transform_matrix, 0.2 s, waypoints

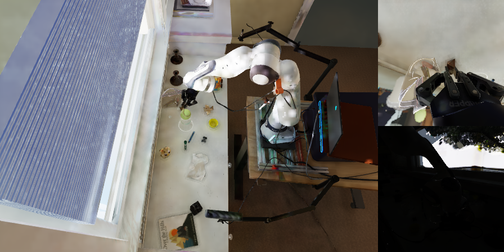R 572 -126 24, 41 30 -86, -70 71 -9, 20. Camera 473 728 1394, 4 -46 -89, -100 -7 0
matrix: -0.585 -0.702 0.406 0.572 -0.642 0.707 0.298 -0.126 -0.496 -0.086 -0.864 0.024; gripper: 0.020

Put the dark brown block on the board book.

matrix: -0.591 -0.695 0.409 0.553 -0.635 0.714 0.295 -0.132 -0.497 -0.085 -0.864 0.093; gripper: 0.000
